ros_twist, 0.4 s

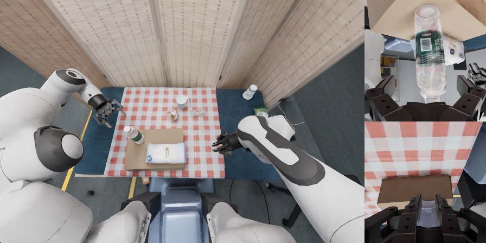R 351 -194 210, -9 60 -80, -100 -4 9, 20. L 471 333 270, -62 -68 -40, 72 -69 5, 85. Camera 207 -21 873, 40 1 -91, 1 -100 -1

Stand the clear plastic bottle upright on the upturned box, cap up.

right_twist: {linear: {x: 0.000, y: 0.000, z: 0.000}, angular: {x: 0.00, y: 0.00, z: 0.00}}
right_gripper: {position: 0.020}
left_twist: {linear: {x: -0.002, y: -0.003, z: -0.003}, angular: {x: -0.01, y: 0.01, z: 0.00}}
left_gripper: {position: 0.085}
